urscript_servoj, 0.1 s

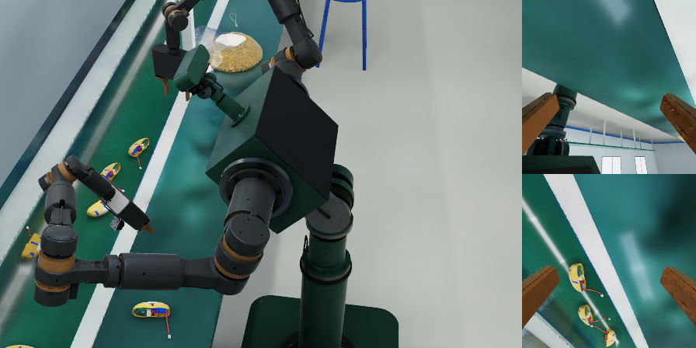R joints 98 59 108 108 131 -50 -37, 521 -435 173, 1 1 -100, -94 35 0, 72. L joints -66 65 20 -97 43 -67 74, 469 135 139, -34 -36 -87, 75 -66 -2, 72. Base. Camera -44 1417 1331, 13 -78 -61, -99 -16 0
servoj([1.7110, 1.0297, 1.8829, 1.8776, 2.2947, -0.8651, -0.6532]) # right
rq_move(0) # right
servoj([-1.1453, 1.1387, 0.3572, -1.6931, 0.7579, -1.1663, 1.2906]) # left
rq_move(1) # left
set_base([0.000, 0.000, 0.0000])

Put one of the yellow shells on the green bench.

servoj([-1.1183, 1.2511, 0.3701, -1.6303, 0.7578, -1.1102, 1.2785]) # left
set_base([0.000, 0.000, -0.0005])
